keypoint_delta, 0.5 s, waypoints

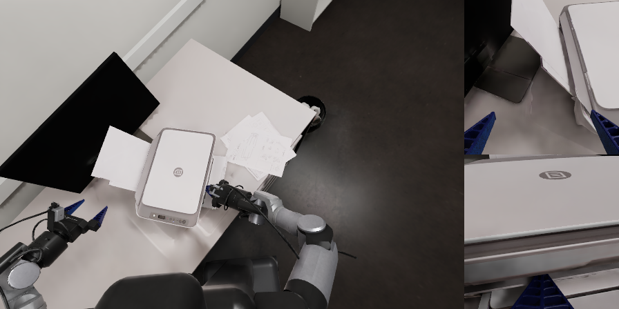R -253 981 163, -91 26 33, 34 1 94, 0. L -633 787 73, 20 58 79, 97 1 -26, 103. Camera 1062, -12 95 30, 99 12 0

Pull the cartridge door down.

R507515499500502499500502499
